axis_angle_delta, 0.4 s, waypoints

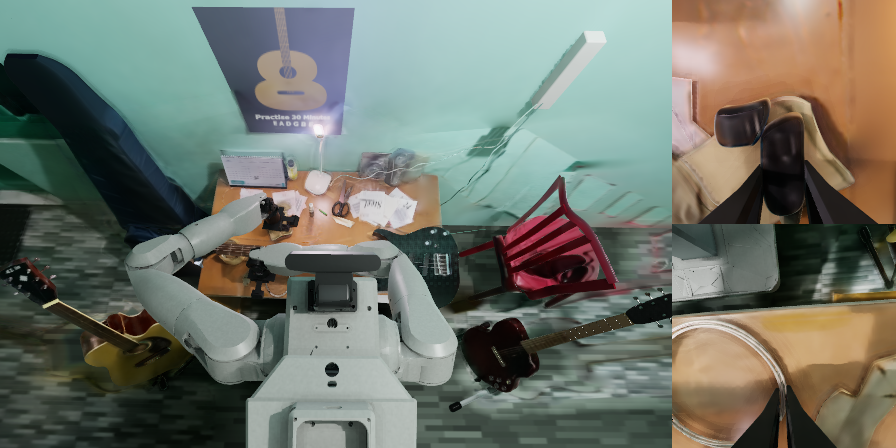R 281 260 17, -13 0 -99, 10 99 -1, 5. L 506 221 28, -3 -15 -99, -98 19 0, 30. Camera -29 4 1445, 36 -1 -93, 1 -100 2

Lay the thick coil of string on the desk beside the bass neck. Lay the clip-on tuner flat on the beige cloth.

right position: -0.4 0.1 -0.3; rotation: 0.47 0.05 0.88 0.6; gripper: 0.0
left position: 0.2 0.0 0.2; rotation: -0.73 -0.36 0.58 0.1; gripper: 0.0
